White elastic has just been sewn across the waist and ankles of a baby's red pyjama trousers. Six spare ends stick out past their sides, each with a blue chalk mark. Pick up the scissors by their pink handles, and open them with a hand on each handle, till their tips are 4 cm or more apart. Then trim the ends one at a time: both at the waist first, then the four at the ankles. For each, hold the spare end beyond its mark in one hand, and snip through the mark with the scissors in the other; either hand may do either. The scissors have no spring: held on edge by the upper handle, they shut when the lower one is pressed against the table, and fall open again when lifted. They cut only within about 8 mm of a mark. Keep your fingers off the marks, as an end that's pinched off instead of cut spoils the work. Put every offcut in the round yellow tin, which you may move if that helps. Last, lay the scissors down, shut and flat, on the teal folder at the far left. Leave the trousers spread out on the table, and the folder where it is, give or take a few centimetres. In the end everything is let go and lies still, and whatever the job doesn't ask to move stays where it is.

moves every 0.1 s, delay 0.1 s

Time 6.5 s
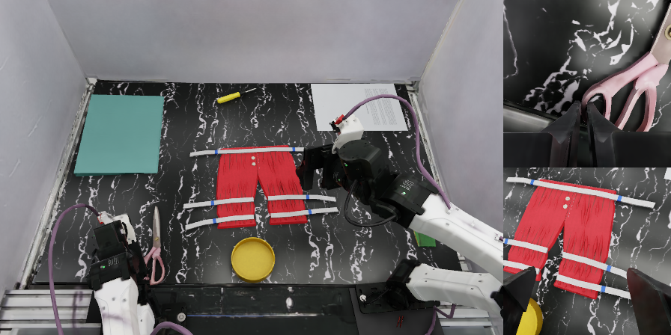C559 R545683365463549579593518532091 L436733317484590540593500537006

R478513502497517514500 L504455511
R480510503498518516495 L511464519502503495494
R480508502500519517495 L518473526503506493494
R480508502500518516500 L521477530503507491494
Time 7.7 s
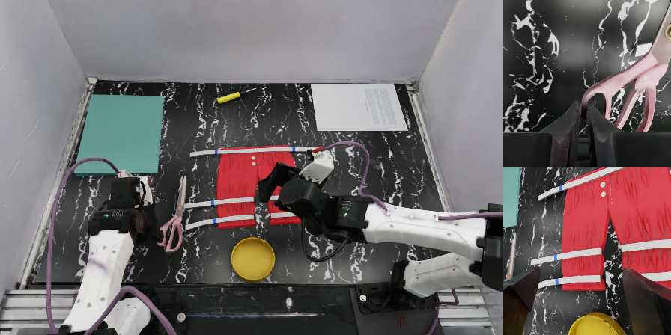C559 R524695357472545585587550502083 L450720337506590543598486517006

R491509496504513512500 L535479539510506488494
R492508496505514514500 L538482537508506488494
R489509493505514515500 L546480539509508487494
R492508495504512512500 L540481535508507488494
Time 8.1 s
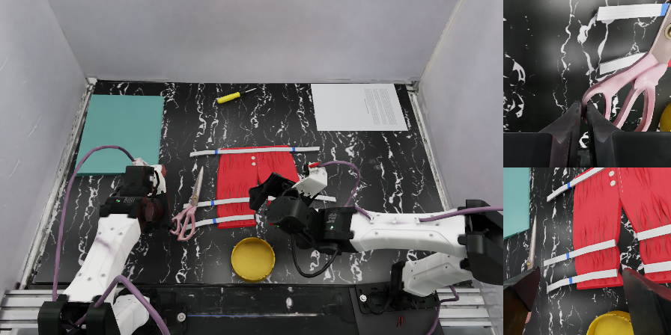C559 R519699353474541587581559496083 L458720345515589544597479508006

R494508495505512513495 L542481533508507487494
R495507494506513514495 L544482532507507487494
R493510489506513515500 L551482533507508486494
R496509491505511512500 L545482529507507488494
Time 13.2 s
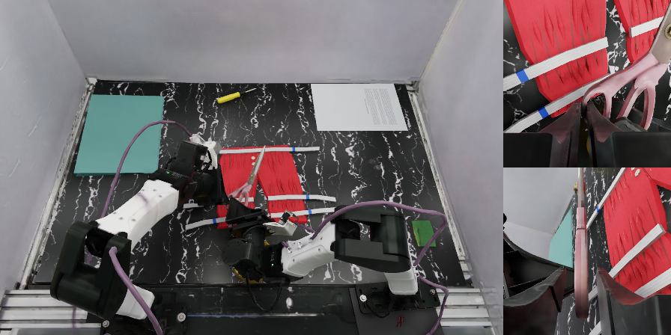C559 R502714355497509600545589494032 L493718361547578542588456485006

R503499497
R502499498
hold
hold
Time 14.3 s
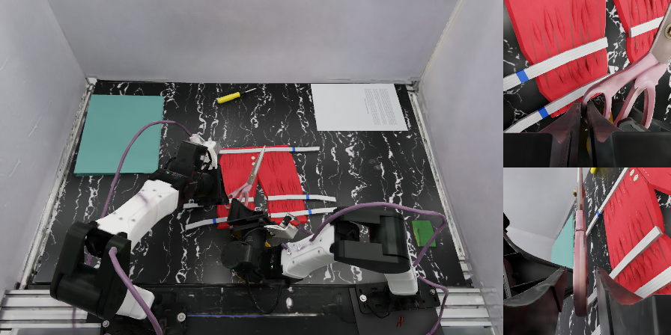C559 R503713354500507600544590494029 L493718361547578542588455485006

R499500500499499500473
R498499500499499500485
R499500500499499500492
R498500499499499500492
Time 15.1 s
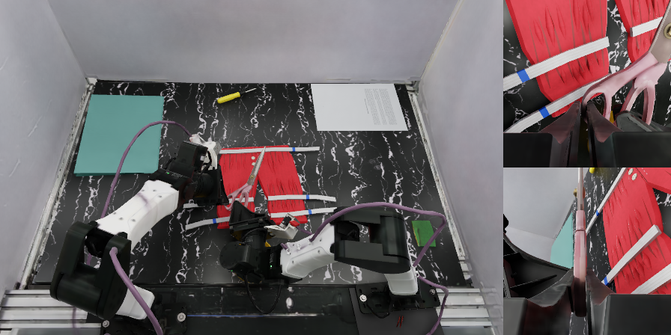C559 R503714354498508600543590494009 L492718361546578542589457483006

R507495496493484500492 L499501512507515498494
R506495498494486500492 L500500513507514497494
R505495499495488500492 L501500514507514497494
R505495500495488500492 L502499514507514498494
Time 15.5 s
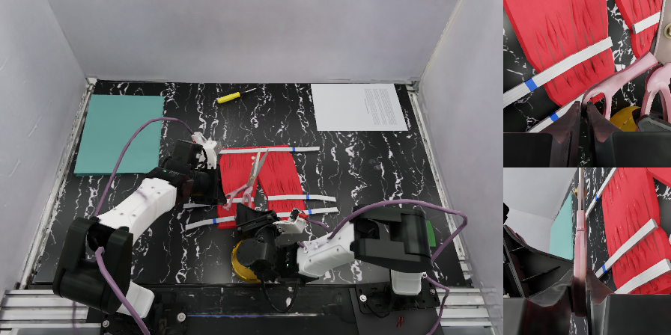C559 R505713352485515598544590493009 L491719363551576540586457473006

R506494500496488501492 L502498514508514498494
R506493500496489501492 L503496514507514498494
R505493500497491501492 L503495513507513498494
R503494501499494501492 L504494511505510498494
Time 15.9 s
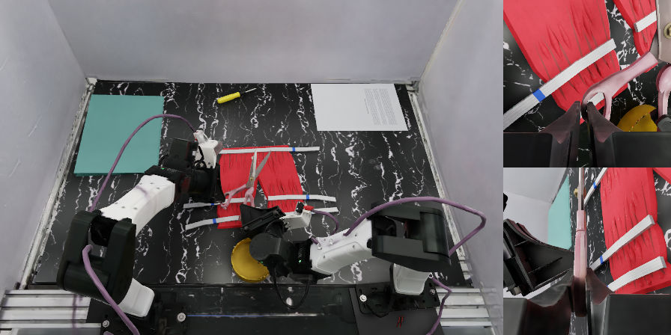C559 R507712352475520595545589492009 L490720365555574538583458463006

R501495501500496501492 L505494508504507498494
R501496501 L505495506503505498494
R501496501 L506494506502504498494
R501496501 L506494506502504497494
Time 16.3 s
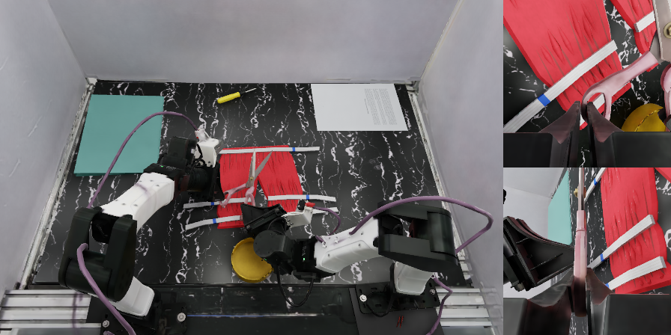C559 R508712352473522594545589493009 L490720366556574537581459458006

R501496501 L506494505502504497494
R499497500 L505495503501503497494
R498498499 L504496501500501497494
R498499498 L503497500
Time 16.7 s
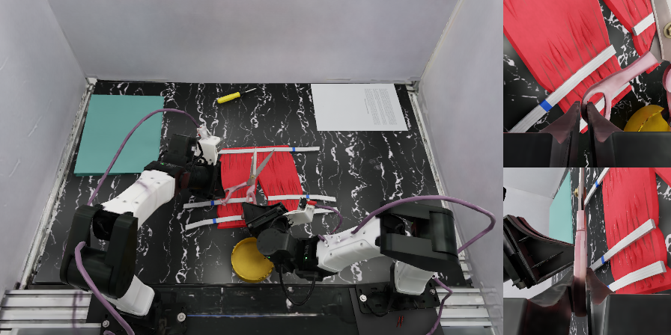C559 R508711353472521594545589494009 L491720368558573537580460455006

R498500498 L503498499
R499500498 L503498499
L503498499
L503498499
L503498499
L502498499
L502499500
L502499500
L502499500
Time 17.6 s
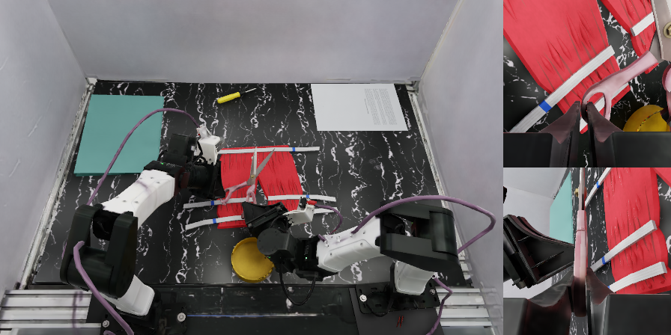C559 R508711353472520594545589494009 L491719368558572537580459455006

L501499500
hold
hold
hold
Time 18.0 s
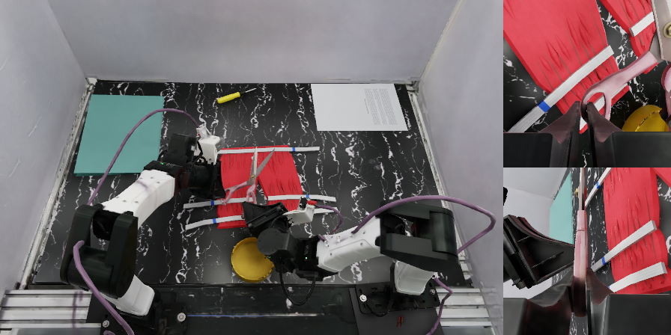C559 R508711353473520594545589494009 L491719367558572537579458456006

hold
L501499500500501500514
L501499500501501500511
L500500501501500501509
L494504502501498504500
R500496502 L488501502500497506500
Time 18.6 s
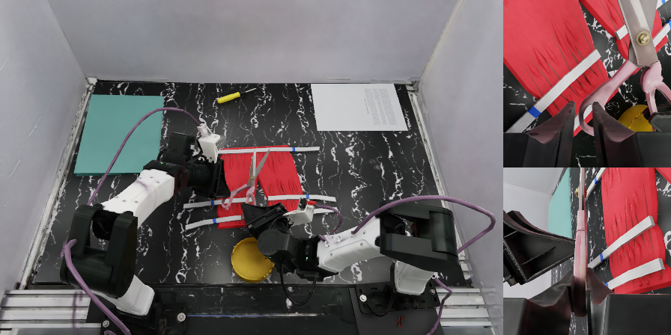C559 R508712352471522593545589493009 L494717368564568536575454453017

R500496502 L484496501499497507500
R500496502 L480485501499497506500
R501495502 L475477499498497507500
R497495504499499496492 L475485495497498507500
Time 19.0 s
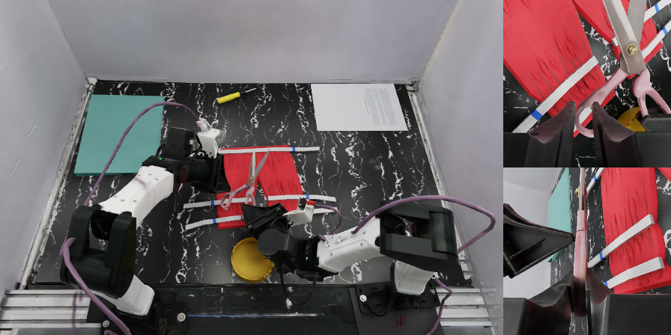C559 R508712352470522593545589493009 L492711370564567538576454453016

R494495505496495491492 L481495491496499507500
R489491507492490486492 L484507491496503509500
R487486509489487483492 L484511495496506510500
R488483511487486480492 L481508507499511512500
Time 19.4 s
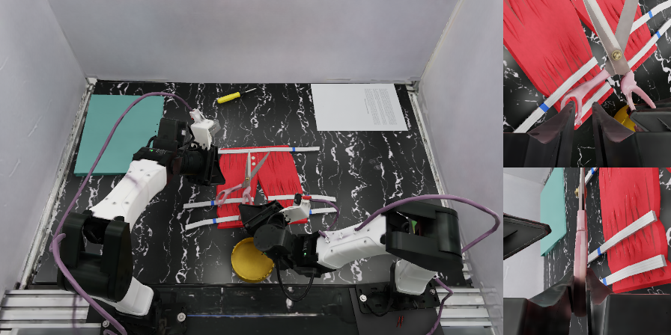C559 R505711353467528590551586492009 L490706371564567538575456452016

R490486509485484478492 L478509516501514513500
R492489507483483475492 L475512520502518515506
R495490505482483474492 L474515520503520515506
R495488504481483474492 L474516522504522515507
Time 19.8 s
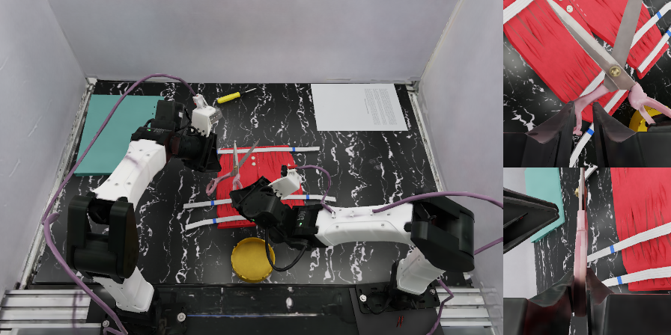C559 R500702358462544581564576488009 L487704381564568535571464439020

R494487503481483474492 L473518523505524514500
R495495502480483473492 L473521523505525514505
R497503502479483471492 L472524522505525513500
R503511500479483471492 L473528519505526512505
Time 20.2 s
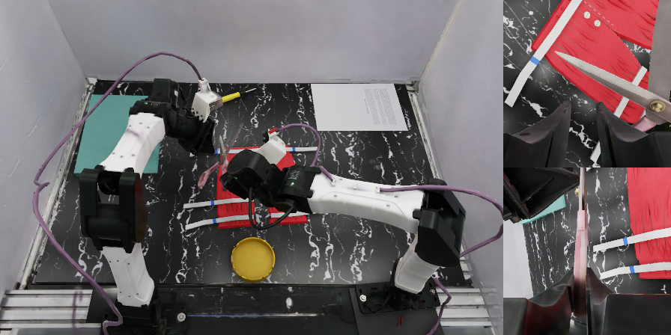C559 R494691362460561568576564488009 L482704394565570530559479422026

R506513499479483471492 L474530516504526511500
R508518499480483474492 L475533512504526510500
R508521499481484476492 L476535509504526509500
R507527502483486480492 L479538502503525507500
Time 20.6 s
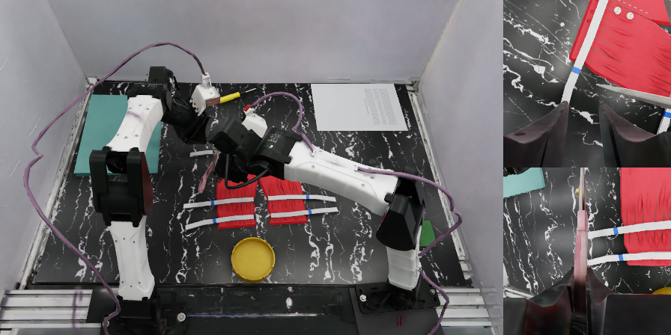C559 R490689365466578552589545490009 L477708406567571524541493409030

R506529504485488483492 L481538498501522506500
R507524502489491488492 L486532490498516505500
R506520502492493491492 L489530487496512504505
R505515503494494494492 L492528484495508504505
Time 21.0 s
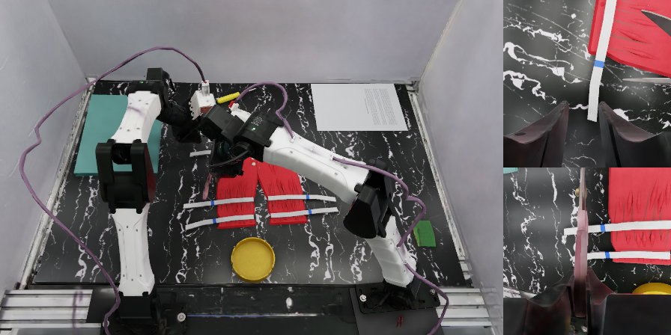C559 R489696368472588539594532494009 L474716411568571518524502403030

R501511506496495496492 L492527485495506503500
R500511508497496498492 L491528485494504503500
R501512508497497497492 L491530485493503503500
R502512507497498497492 L491533483491502503500
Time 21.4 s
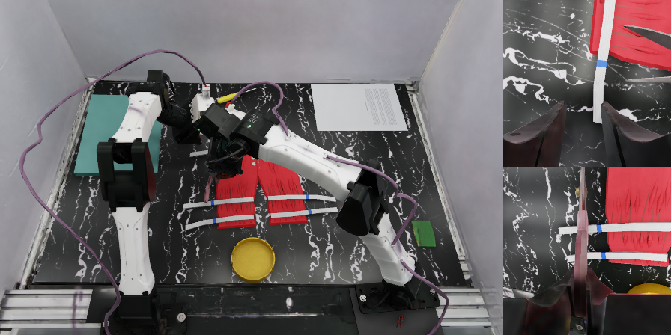C559 R488699369473590535595530497009 L474718412569570517518506402034

R501512507498498498492 L492534482490501504500
R503513507498498498492 L492533481490501504500
R503513507 L492532480490501504500
R503513506 L492529481490501504500
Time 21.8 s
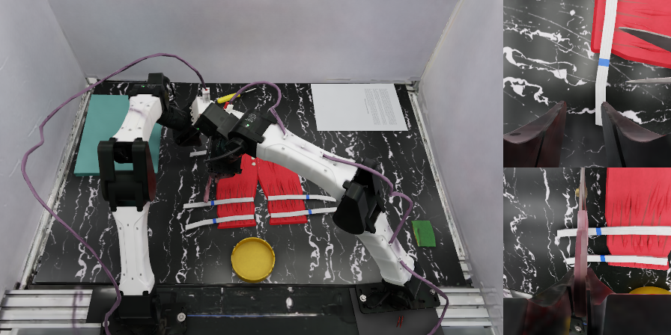C559 R488700370473590534595530497009 L474720412569570517518506402034

R503513506 L492527480490501504500
R503513504 L492525480490500504500
R503512504 L492524480490500504500
R503511504 L492523480490500504500
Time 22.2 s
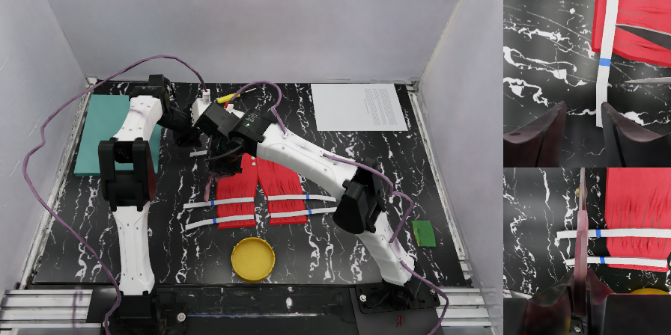C559 R488700370473590534595530498009 L474722412569570517517506402034

R503511504 L492521480490500504500
R503511503 L492519482491500503500
R502509502 L492515486492500503500
R501505500 L493510491495500503500
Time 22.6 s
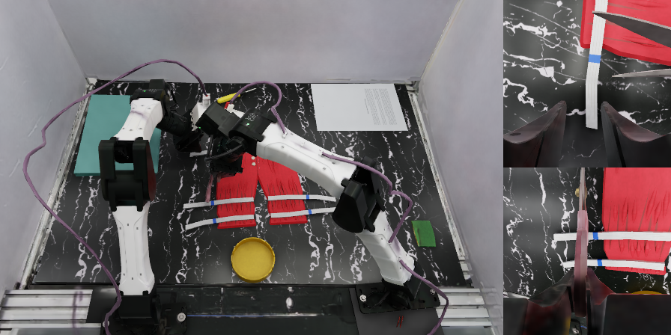C559 R489703372474591533596528498009 L473726409569571512517501401034

L495506495497500503500
R499498499 L498501498
R499497499
R500497500 L501498501
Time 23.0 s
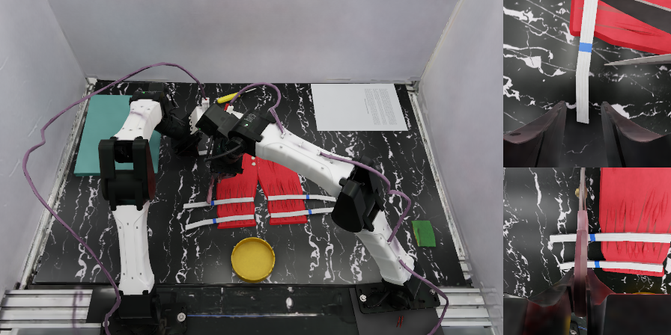C559 R488704371474591532596528498009 L471728407567573510517498402034

R500497500 L502498501
R500497499 L502498501
R500498499 L502498501
R500497500 L502498501
R500497500 L502498501
R500498500 L502498501
R500498500 L501498501
R500498500 L501498501
R500498500 L500498502
R500498500 L501498501
R500498500 L500497501
R500498500 L500497501
R500498500 L500497501
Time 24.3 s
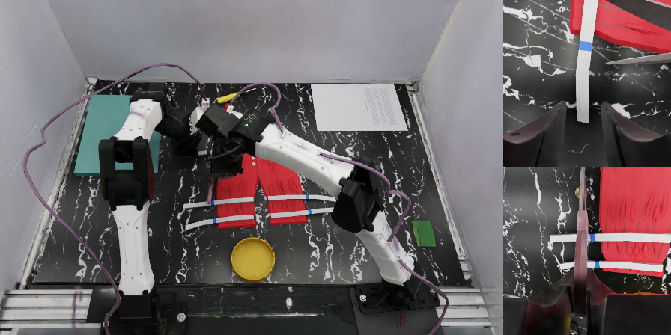C559 R488704372474591532596528498009 L471728407567574510517498402034

R500498500 L501497501
R500498500 L499501501
R500498500 L497504501501501500500
L496509501
L497514500
L497517500500502500495
L497517500500501500495
R500498500 L496516501500501500491
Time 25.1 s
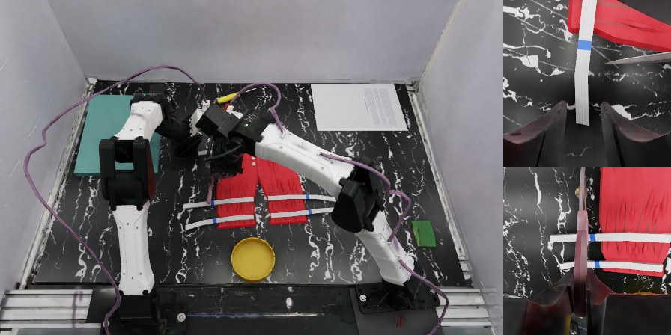C559 R488704372474591532596528498009 L471730407567574510516499401030

L495518500499501500495
L495518500499501500493
L495519499
L494520499498500500495
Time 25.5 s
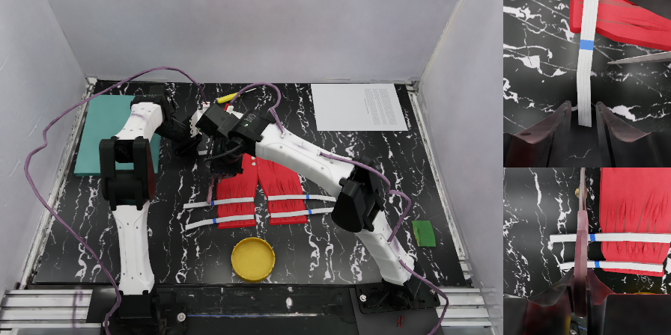C559 R488704372474591532596528498009 L471731407567573511515501401023

L494519498
L495517499498500500478
L495516498498500500480
L496515498498500500488
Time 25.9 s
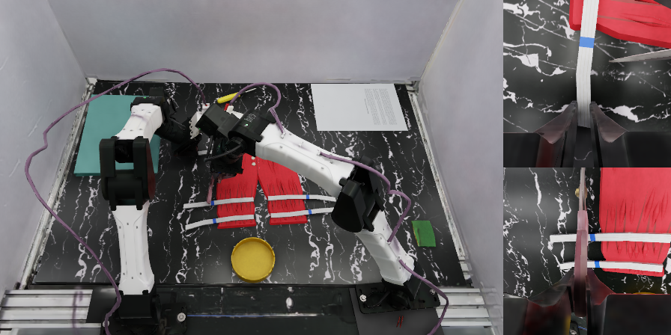C559 R488704372474591532596528498009 L471732407567573511515501401012

L496515498497500500488
L496514498497500500488
L496513497497500500490
L497503498
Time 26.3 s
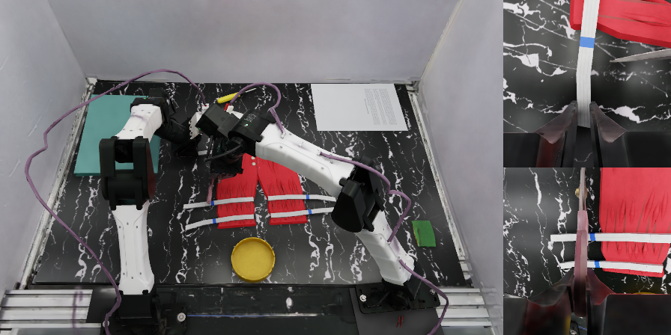C559 R488704372474591532596528498009 L471733408568573511515501401012

L498493498498500502490
L499481497498500503490
L500470499498500503490
L501467500
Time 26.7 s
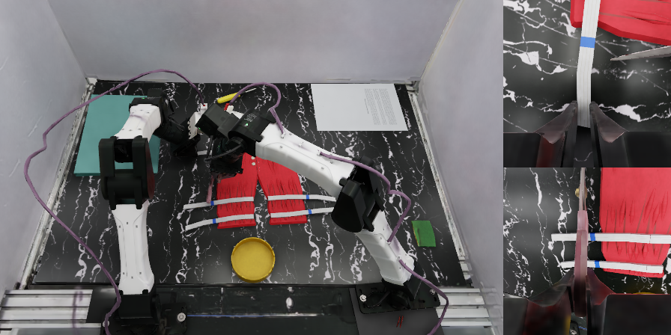C559 R488704372474591533596528498009 L470732408567573510516499401012

L503467500
L505474499
L506480499
L506482501
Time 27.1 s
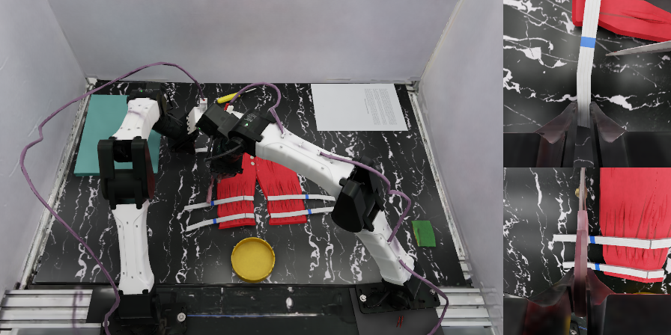C559 R488704372474591533596528498009 L469728407566575508516497401012

L506482503
L506482503503500499490
L506482504503500499490
L505483504503500499490
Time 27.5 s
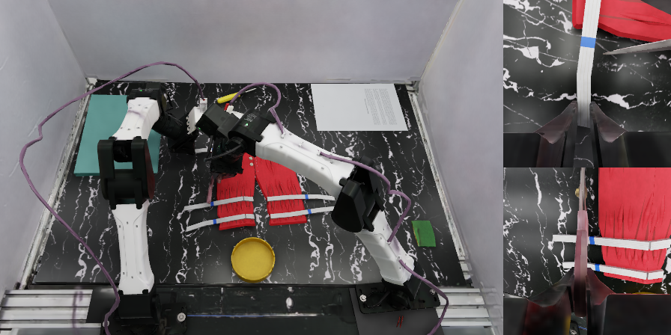C559 R488704372474591532596528498009 L469728406566575508516496401012

L503485504503500499490
L503488502
L503491500
L502492500
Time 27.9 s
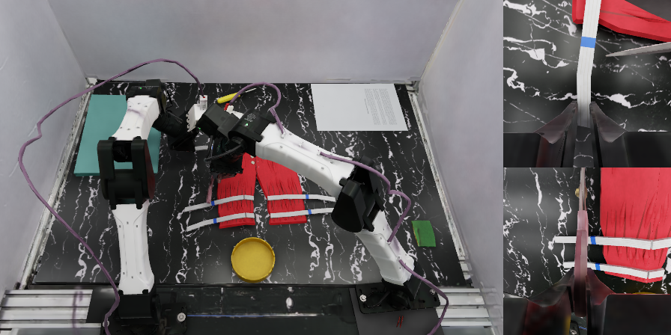C559 R488703372474591533596528498009 L469726407566575509516498401012

L502492500
L501493500
L501494500
L501496500
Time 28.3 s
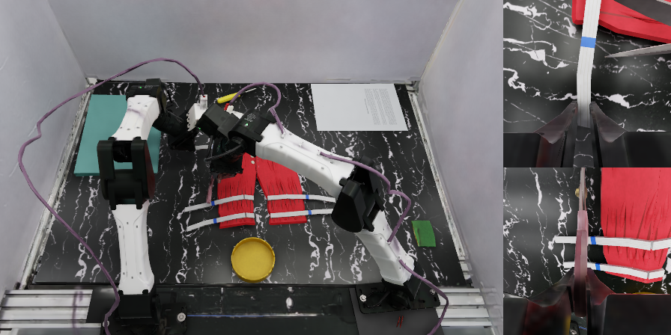C559 R488703372474591533596528498009 L469725407566575509516498401012

hold
L501502500
L501503500
L501503500
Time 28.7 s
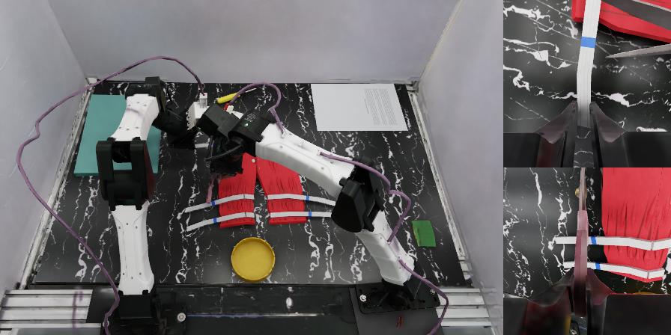C559 R488703372474591533596528498009 L469723408566574510516499401012

L501503500
L501503500
L501503500
L500503500
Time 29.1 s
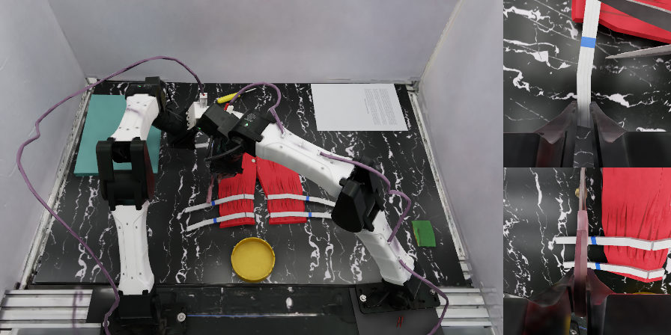C559 R488703372474591533596528498009 L470723408566574510516499401012

L500503500
L500503500
R495502508506502501492 L500503500
R491503517512504502492 L500503500
R489508523516505502492 L500503500
R489513525518506502492 L500503500
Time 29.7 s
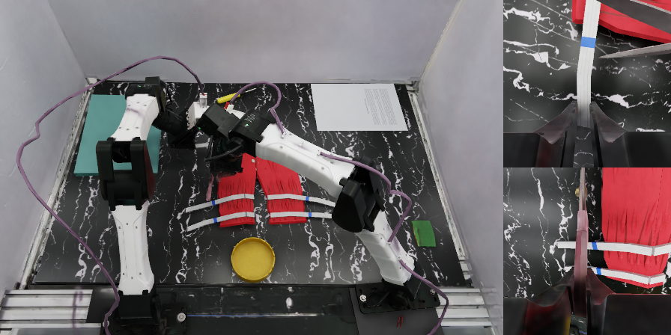C559 R488704374474589538596529498009 L470723408567574510516499401012

R490512519515505502492 L500503500
R490512515515505502492 L500503500
R491510514516506502492 L500503500
R493507512513505502492 L500503500
